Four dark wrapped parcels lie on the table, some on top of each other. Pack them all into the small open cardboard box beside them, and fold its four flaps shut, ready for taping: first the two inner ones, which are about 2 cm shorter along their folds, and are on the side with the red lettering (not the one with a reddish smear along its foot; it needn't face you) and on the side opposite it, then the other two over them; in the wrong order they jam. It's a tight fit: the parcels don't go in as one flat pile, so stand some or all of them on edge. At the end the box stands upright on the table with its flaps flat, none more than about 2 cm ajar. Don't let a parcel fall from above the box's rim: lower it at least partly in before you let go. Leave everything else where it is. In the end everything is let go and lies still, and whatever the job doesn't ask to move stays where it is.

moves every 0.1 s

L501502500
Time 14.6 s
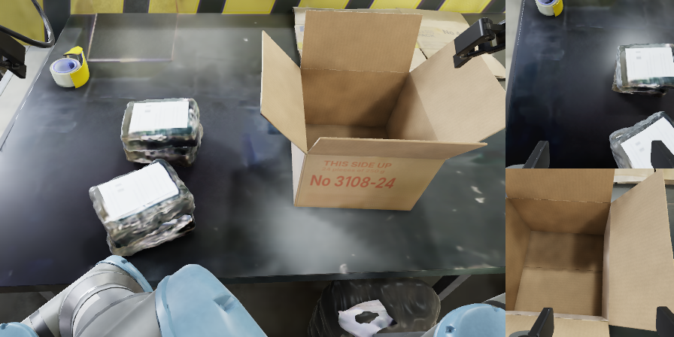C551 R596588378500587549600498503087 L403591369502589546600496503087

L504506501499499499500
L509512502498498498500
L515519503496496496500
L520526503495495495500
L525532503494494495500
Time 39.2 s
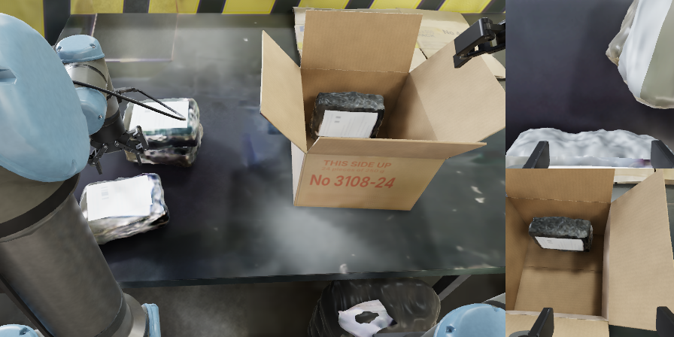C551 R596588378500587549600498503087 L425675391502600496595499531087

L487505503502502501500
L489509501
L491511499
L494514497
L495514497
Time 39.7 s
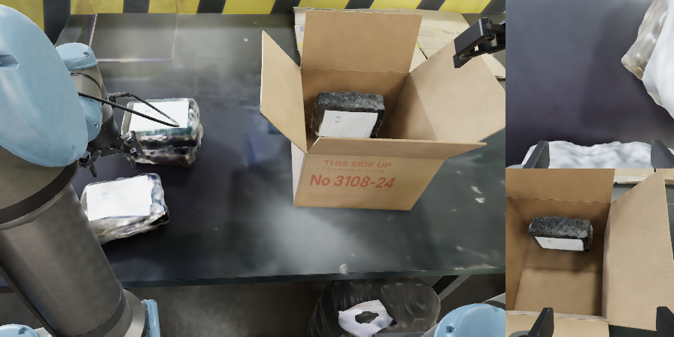C551 R596588378500587549600498503087 L421680391501600498595500530087

L498515496
L499515496
L501513493
L502511492
L502507489500498500500
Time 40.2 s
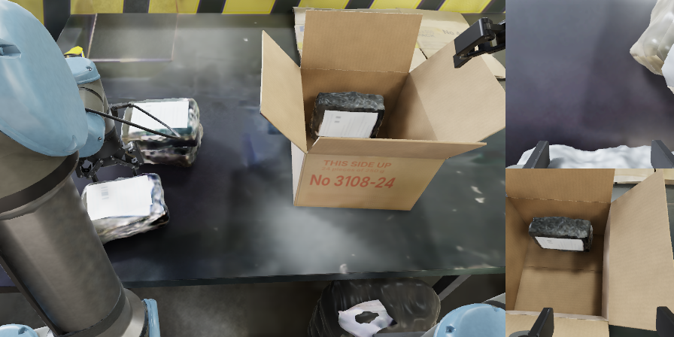C551 R596588378500587549600498503087 L421685389501600498595500530087

L501503487500496500500
L501501485500494500500
L501500485500494500500
L501500485500494500500
L502500484500495500500
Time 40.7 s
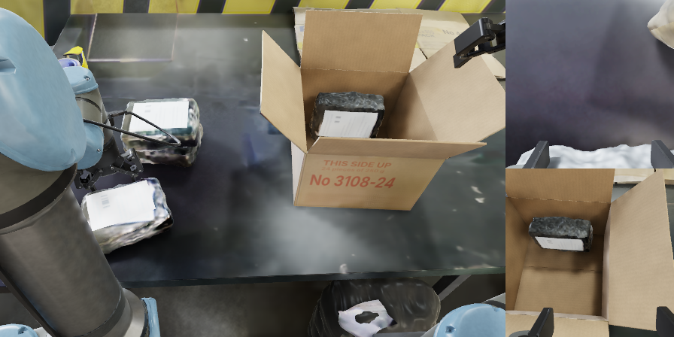C551 R596588378500587549600498503087 L422686382501600498593500538087

L502500484500495500500
L503500484500495500500
L503500485500495500500
L503500485500495500500
L503500485500495500500
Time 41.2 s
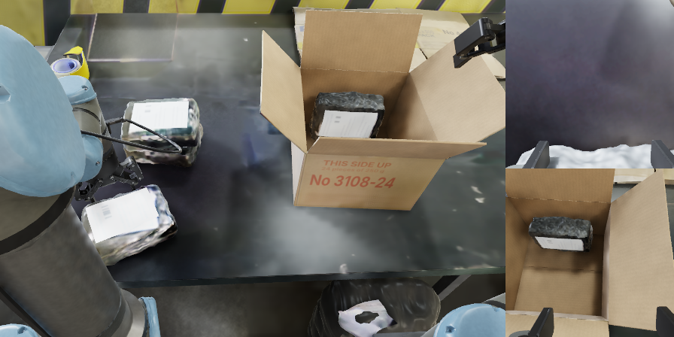C551 R596588378500587549600498503087 L423686375502600498589500545087

L504500484500495500500
L505500484500495500500
L504500485500495500500
L504500486501495500500
L505501485500495500500
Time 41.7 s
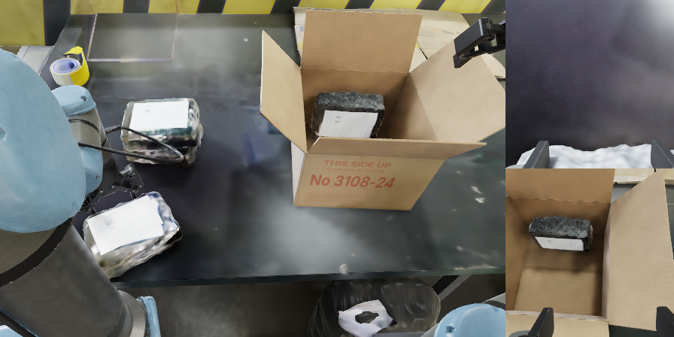C551 R596588378500587549600498503087 L425685368502600498586500552087

L506500485500495500500
L506500485500495500500
L506500485500496500500
L506501485500496500500
L507501485500496500500
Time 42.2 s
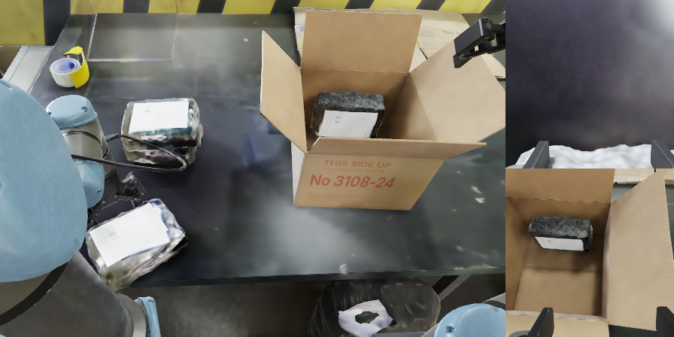C551 R596588378500587549600498503087 L427685363502600498582500557087

L507501485500496500500
L507500486500496500500
L507500486500496500500
L508500486500496500500
L508500486500496500500
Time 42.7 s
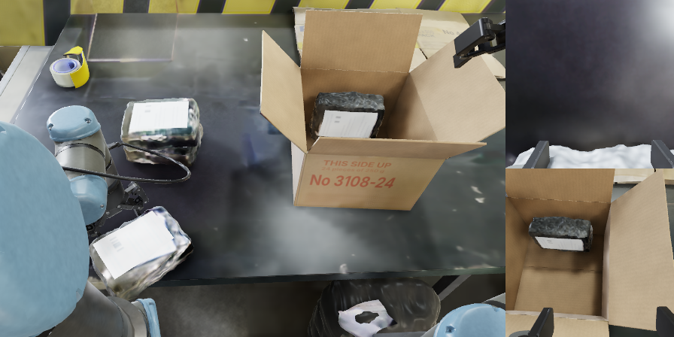C551 R596588378500587549600498503087 L431685356502600499578499563087

L508500486500496500500
L508501485500496500500
L509501486500497500500
L509501486500497500500
L509500487500497500500
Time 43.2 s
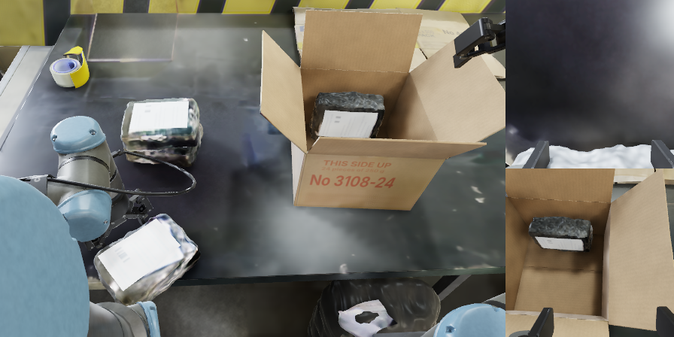C551 R596588378500587549600498503087 L434685350502600499574499567087

L509500486499497500500
L506500491
L503501495
hold
L498496502
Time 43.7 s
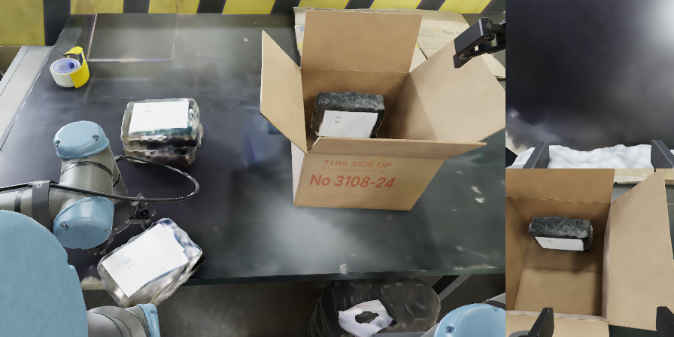C551 R596588378500587549600498503087 L436685347502600498573500568087

L495492505
L495486505
L496485504
L498483502
L499484502
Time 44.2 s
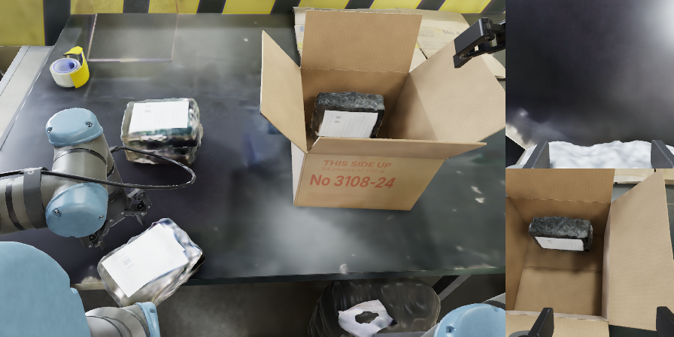C551 R596588378500587549600498503087 L435679348502600498573500568087

L500483500
L500483500
L500489500
L500496500
hold
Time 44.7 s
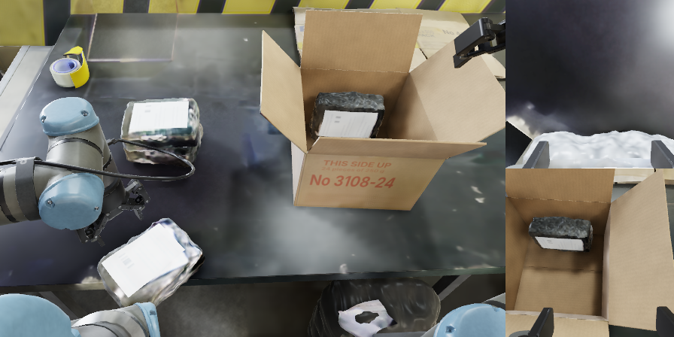C551 R596588378500587549600498503087 L435675348502600498573500568087

hold
L501499500
L506496501500504502500
L513491502500508505500
L521486504500513509500
L527482504501516511500
L534479505502519512500
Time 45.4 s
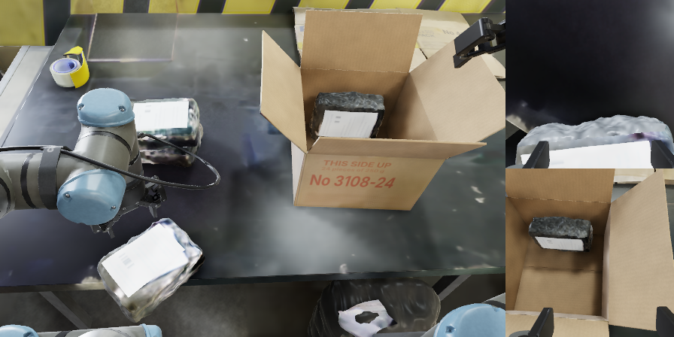C551 R596588378500587549600498503087 L443669349490600499583508555087

L541475504503521513500
L546473503504522513500
L550471500506522513500
L552470497508522512500
L553470494509521511500
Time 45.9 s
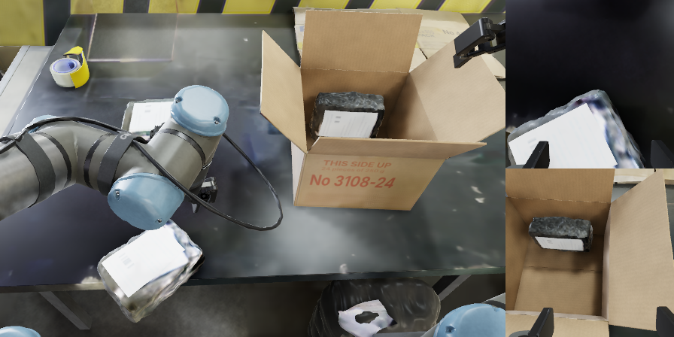C551 R596588378500587549600498503087 L465656349473595515594523525087

L550473492508519509500
L543477491507515506500
L534482492506511504500
L521488494504507503500
L509495498502503502500
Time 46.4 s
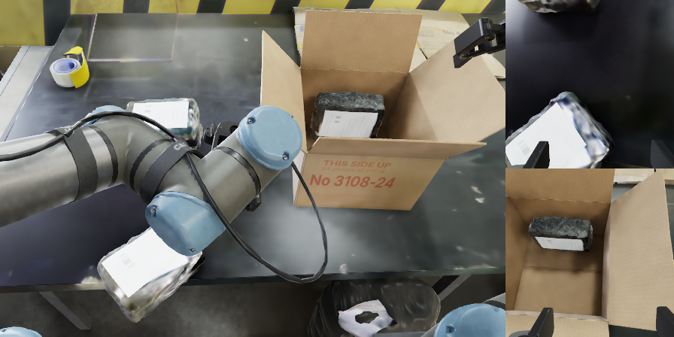C551 R596588378500587549600498503087 L481648346469590530595530508087

L502498500
hold
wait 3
L498508495499501503500
L493529482497505514500
L483554465496512528500
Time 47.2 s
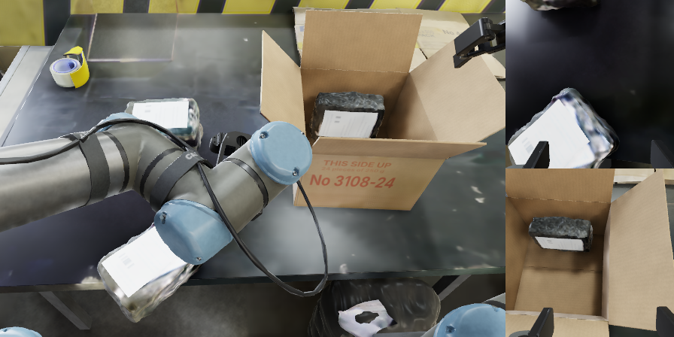C551 R596588378500587549600498503087 L480654342461587529591540504087

L474567452497520540500
L467564450500526546500
L467552455503531547500
L471537465506534543500
L479523475506531534500
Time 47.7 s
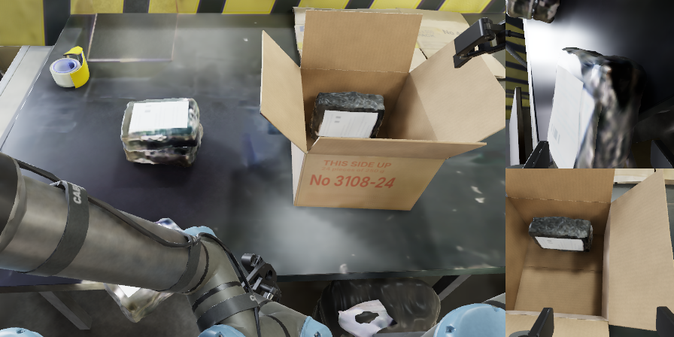C551 R596588378500587549600498503087 L467678323432545558539589476087

L488513486504522521500
L495506494502509509500
L498502499500502502500
L499500500
hold
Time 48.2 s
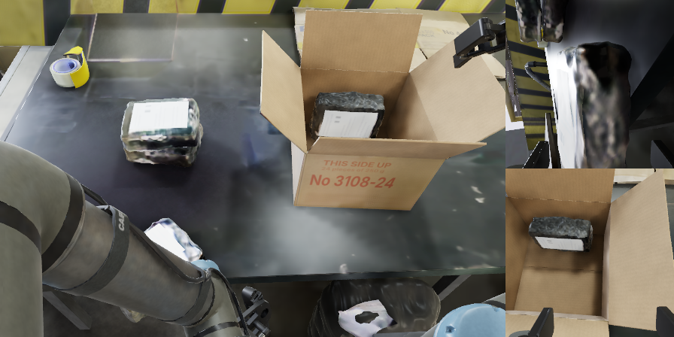C551 R596588378500587549600498503087 L465680320435535568524594474087

hold
hold
L495501503
L491503507500501500500
L488504510
L489504510
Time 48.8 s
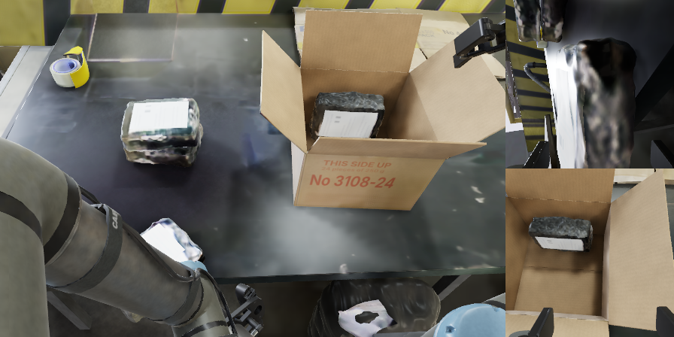C551 R596588378500587549600498503087 L462681323436535568524594474087

L489505511
L490506511
L489506511
L490506511
L489506512
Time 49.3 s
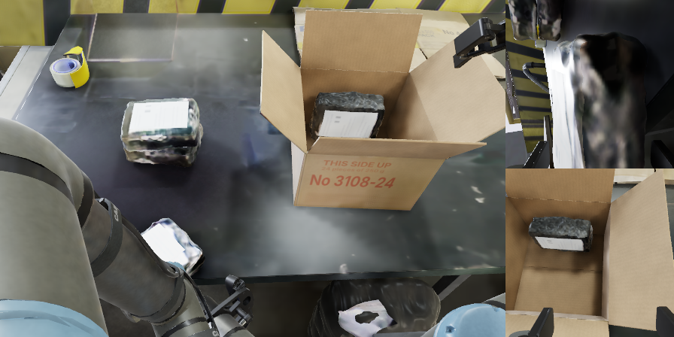C551 R596588378500587549600498503087 L457684328436535568524594474087

L490506512
L493498507500501501494
L497492502500501501494
L500487500500501500489
L500487500500500500494
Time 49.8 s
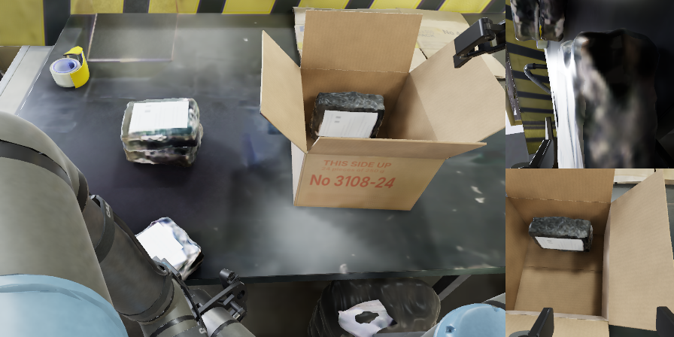C551 R596588378500587549600498503087 L455681330436535569523594474079

L500487500500500500488
L500487500500500500493
L501487501500500499488
L501487501500500500495
L501491500500500500460
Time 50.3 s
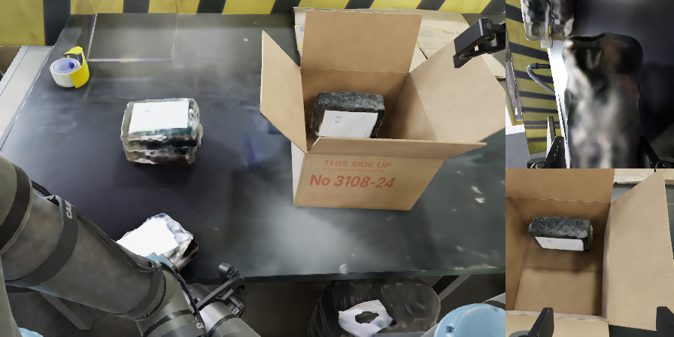C551 R596588378500587549600498503087 L454676330436535568523594474063

L501495500501500500460
L501498500501500500460
L501499501500500500460
L501497501500500500460
L501494501500500500460
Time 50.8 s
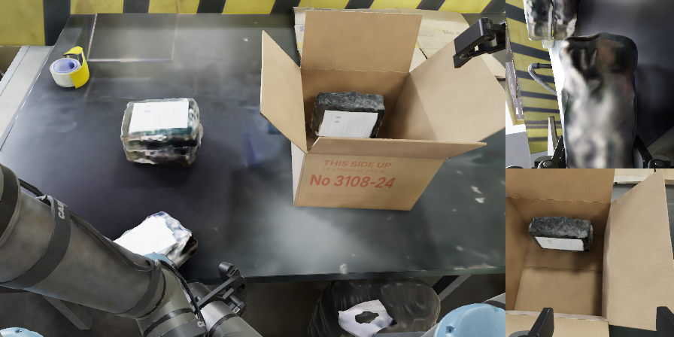C551 R596588378500587549600498503087 L454675330436535568523594474056

L501489500
L502485501
L501483501
L501483501
L501489500
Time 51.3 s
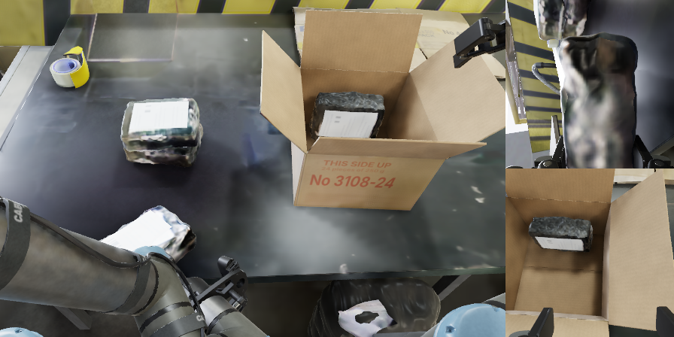C551 R596588378500587549600498503087 L454668330436534568523594474056

L501495501
hold
hold
hold
hold
L502499502500499498490
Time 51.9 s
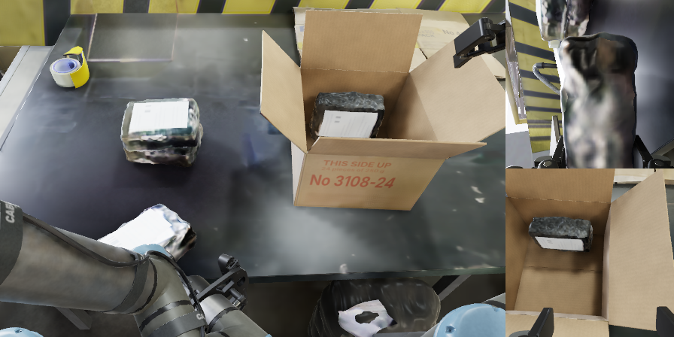C551 R596588378500587549600498503087 L455667330436535568523594474056

L509497507499495495490
L518492516497490489490
L527485526496484484490
L533475535495481478490
L538463544496478474490
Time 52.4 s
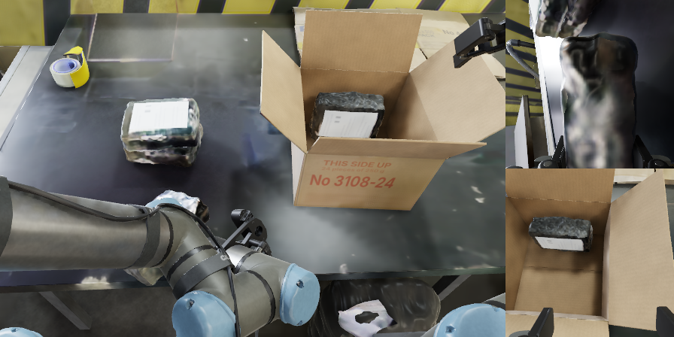C551 R596588378500587549600498503087 L465661340433553552549584477056

L540448553496478469490
L538432560498478466490
L533415564500480464490
L525399564502482463490
L516386560505485464490
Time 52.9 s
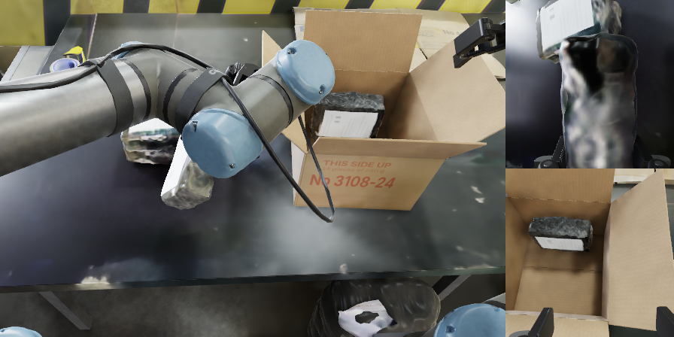C551 R596588378500587549600498503087 L480630365455583533587549497056

L507377552508488465490
L500374542510491468490
L494377530511494472490
L490386519511495476490
L489403509511497481490
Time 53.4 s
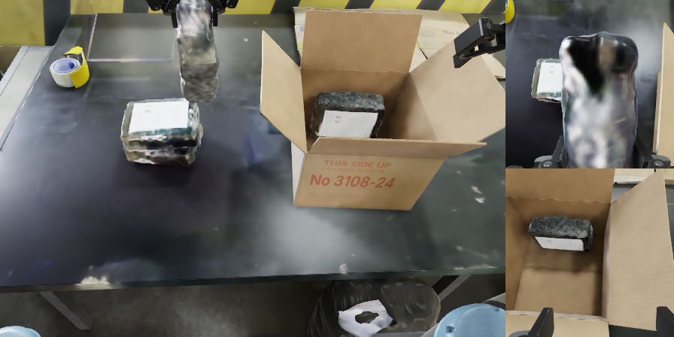C551 R596588378500587549600498503087 L479570384496590544599498514056

L491426503509498486490
L495454500506499492490
L498479499503500497490
L499494499
hold
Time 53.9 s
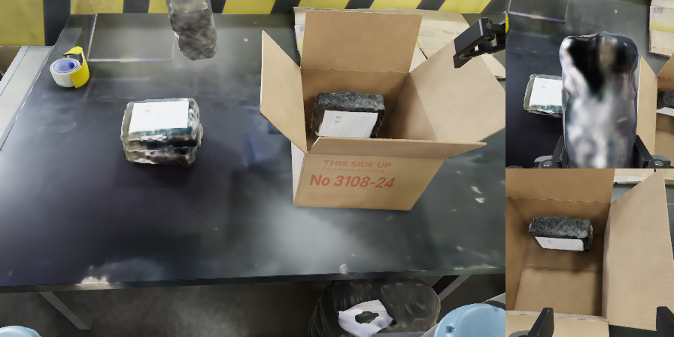C551 R596588378500587549600498503087 L477555384504586550598487515056

hold
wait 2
L507501504499501499490
L524507514497503497490
L551516527494506494490
L577528536491508492490
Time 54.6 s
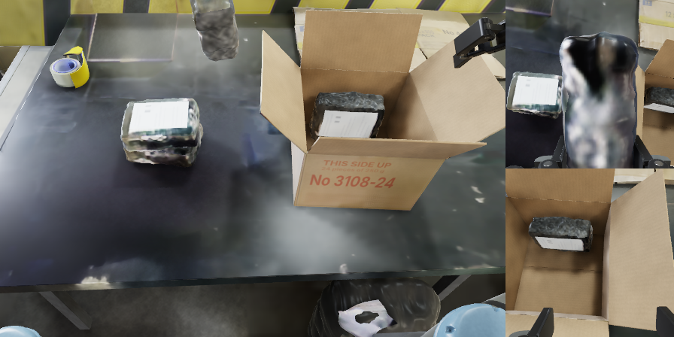C551 R596588378500587549600498503087 L489559391510589545598483511056

L600540541488510491490
L617553539486512490490
L629564531484513490490
L633574519483512491490
L630579507483511492490
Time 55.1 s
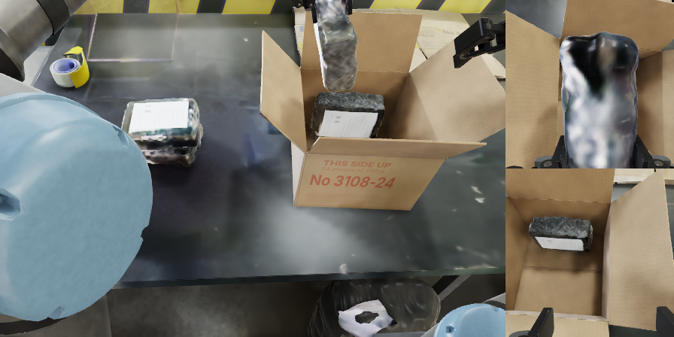C551 R596588378500587549600498503087 L544586405530593520595470498056

L619580495484510493490
L601573488486509495490
L577559485489506497490
L548539488493504498490
L521517494497501499490
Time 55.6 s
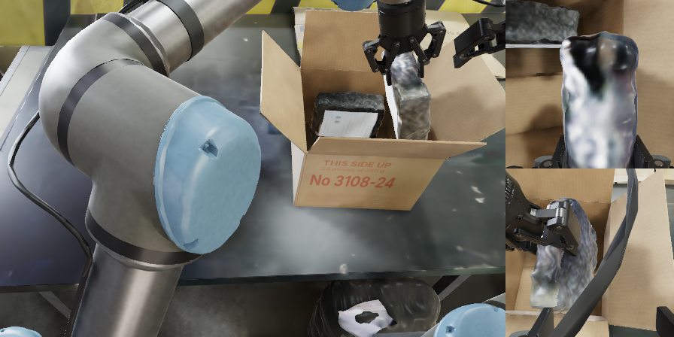C551 R596588378500587549600498503087 L581613400537593499593463494056

L506504499
hold
hold
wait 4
L505526502500500504490
L515585505499499514490
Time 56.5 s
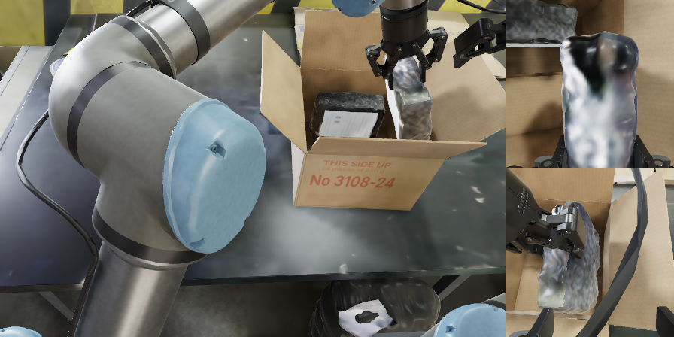C551 R596588378500587549600498503087 L583619401534594499594466495056

L522637503499498522490
L515602500499498516490
L508568498500499511490
L502525499500500504490
L501520499500500503490
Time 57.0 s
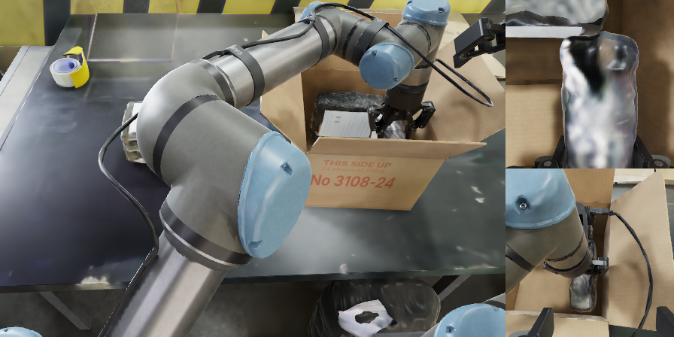C551 R596588378500587549600498503087 L588656401514599499599486496056

hold
hold
L499498500
L499498500
hold
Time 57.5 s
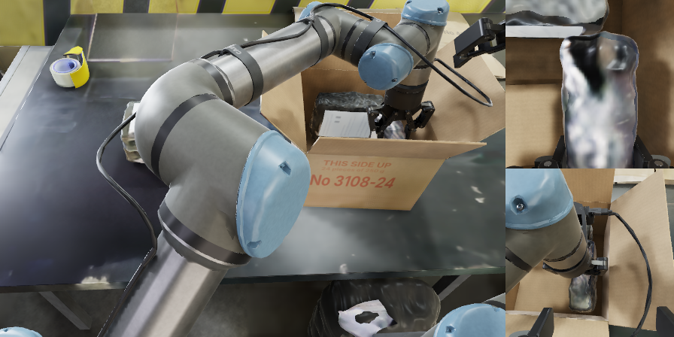C551 R596588378500587549600498503087 L588656401515599499599485497056

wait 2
L500504500
L500508500
L500510500
L500508500
L500506500
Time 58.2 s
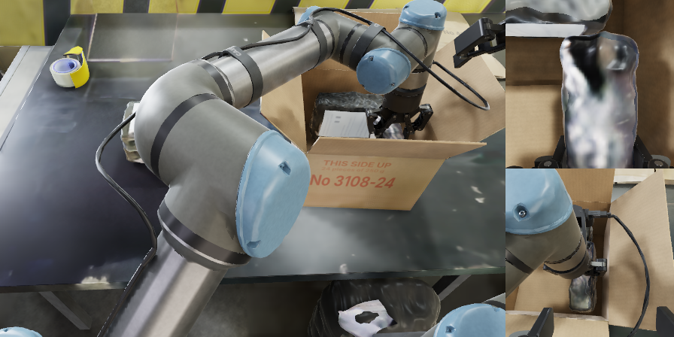C551 R596588378500587549600498503087 L588658401515599499599485497056

L500504500500500501514
L500504500500500501511
L500503500500500501511
L501502500500500500506
L500498500
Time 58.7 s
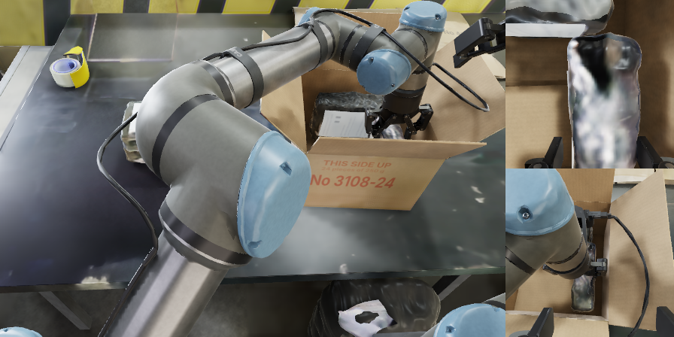C551 R596588378500587549600498503087 L588659401514599499599486497066

L500494500
L498488500
L498483500
L497481500
L497481501
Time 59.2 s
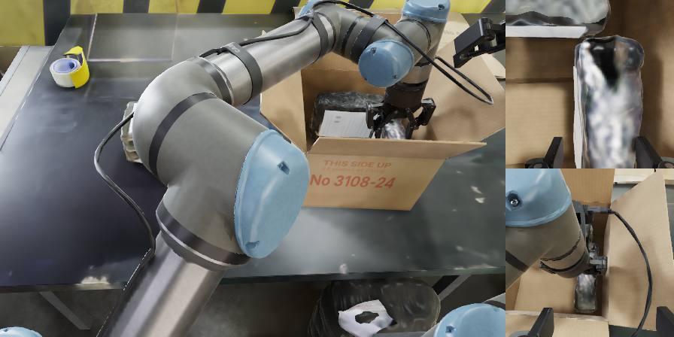C551 R596588378500587549600498503087 L587654401514599499599486497066

L498487501
L499493501
L500498500
L500498500
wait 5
L485487517501500500500
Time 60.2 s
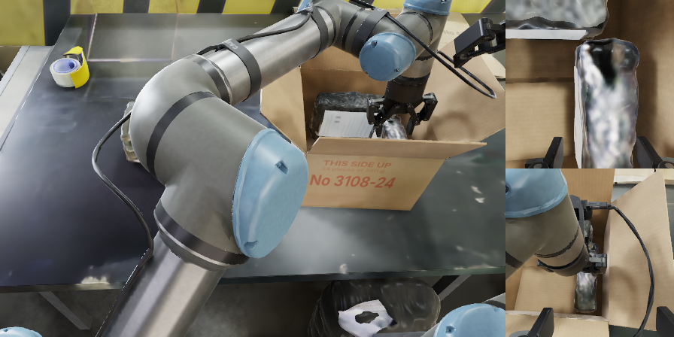C551 R596588378500587549600498503087 L586651401514599499599486497066

L446455559505501501500
L389414605510501503500
L411433581508500503500
L386422579509500504500
L361412573509500507500
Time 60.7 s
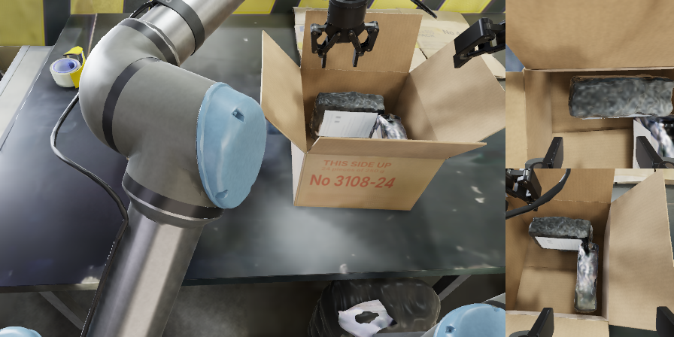C551 R596588378500587549600498503087 L545620436510599511599491494066

L376422563508500506500
L399438537506500506500
L429459521503500504500
L440466517503500503500
L486493503
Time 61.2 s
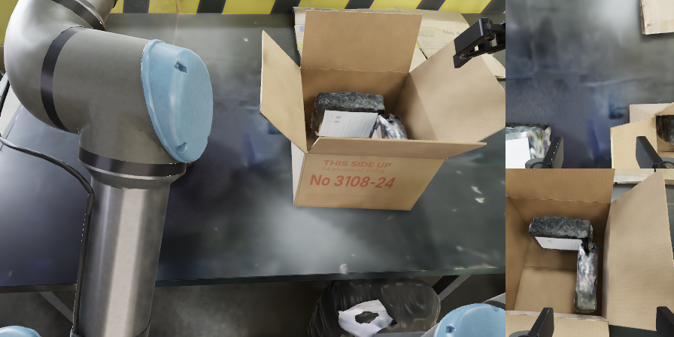C551 R596588378500587549600498503087 L505595452502598519600499494066

hold
hold
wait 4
L484527508495500502500
L440590521482500506500
L444583519483500506500
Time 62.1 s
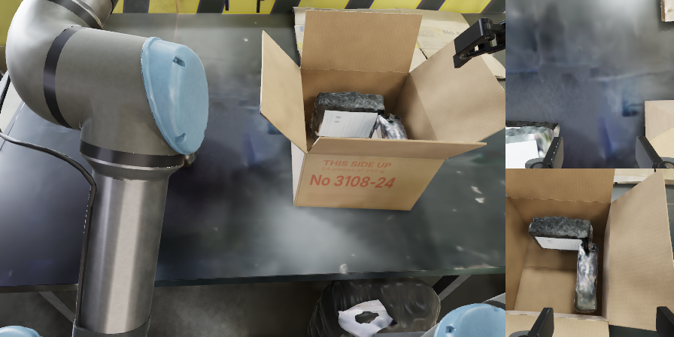C551 R596588378500587549600498503087 L494612456499600508600502493066

L410625515473501506500
L386653499466502503500
L398633496470501502500
L416607480474501499500
L442573479481501498500
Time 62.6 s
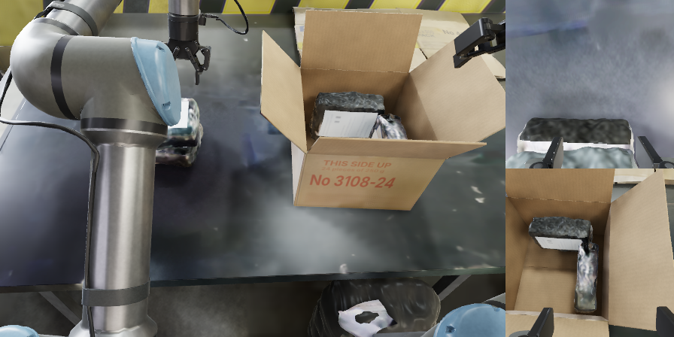C551 R596588378500587549600498503087 L453666454495594466600501490066

L451560483485500498500
L489514494497500499500
hold
hold
L500498501
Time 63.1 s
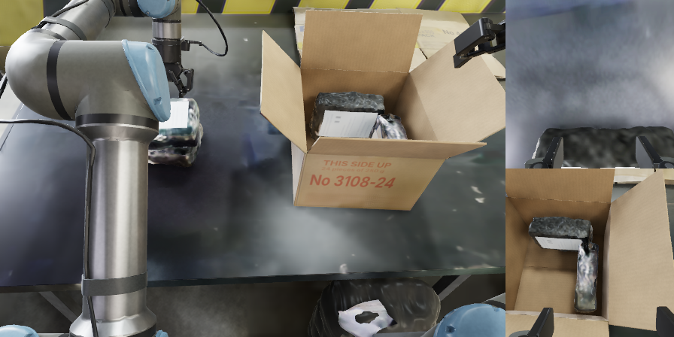C551 R596588378500587549600498503087 L446676451497591459600499490066

L500498501
L500498501
hold
hold
L500504497499500500521
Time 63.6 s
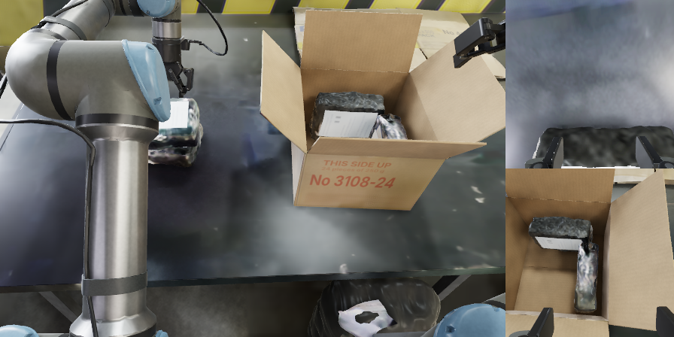C551 R596588378500587549600498503087 L446675451497591459600499490067

L500508495497500500521
L500512492496501501520
L500514492496501501508
L500514492497501501500
L500515492496500500500
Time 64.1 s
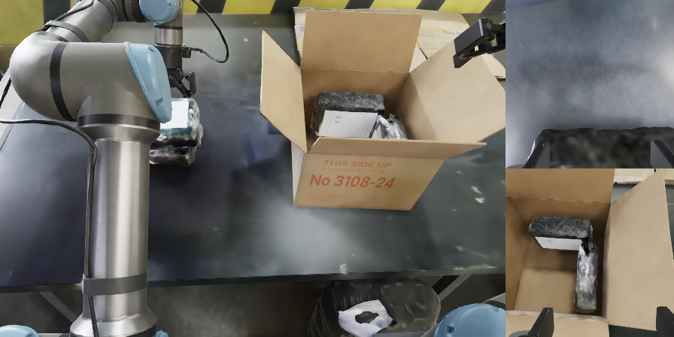C551 R596588378500587549600498503087 L446679448496589455599500489087

L500514492497501500500
L500514490497501500500
L499512490
L499509489
L498506487499498500500
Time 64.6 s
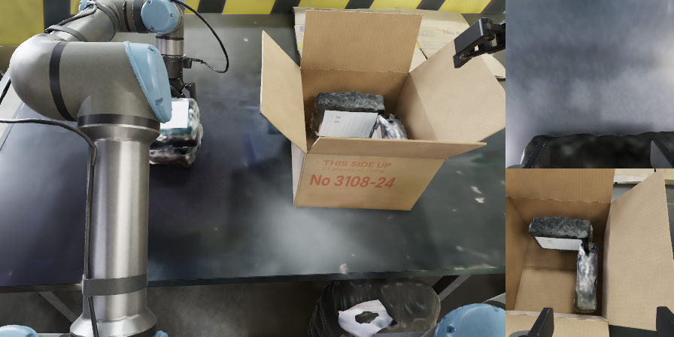C551 R596588378500587549600498503087 L446685444495588452599499489087

L496503485499497500500
L495501485500496500500
L495500484500496500500
L496501484500495500500
L496501484500495500500
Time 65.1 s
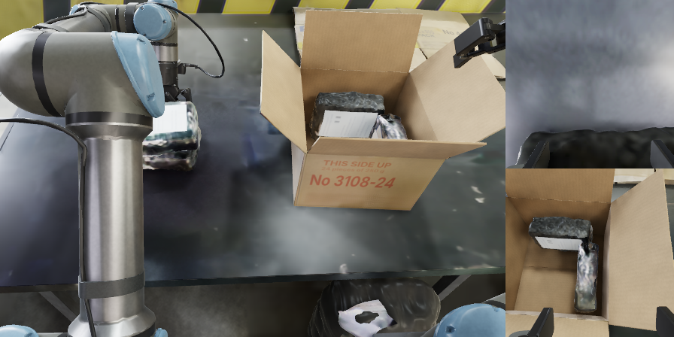C551 R596588378500587549600498503087 L444685437498587451600499495087

L497501484500496500500
L497500484500496500500
L497500484499496500500
L497500483500496500500
L497501483500496500500
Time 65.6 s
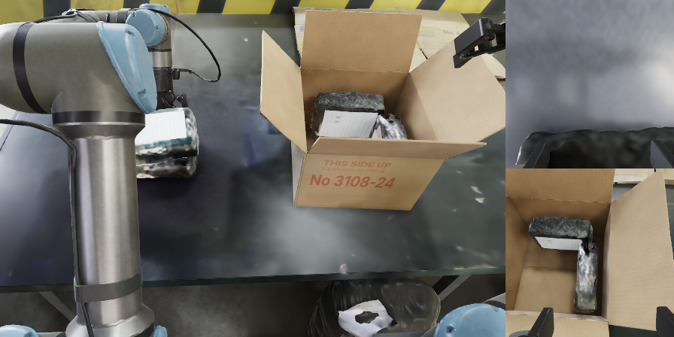C551 R596588378500587549600498503087 L443685430501587451600499501087

L497501483500496500500
L497501484499496500500
L498501483499496500500
L498501484500496500500
L499500483500496500500
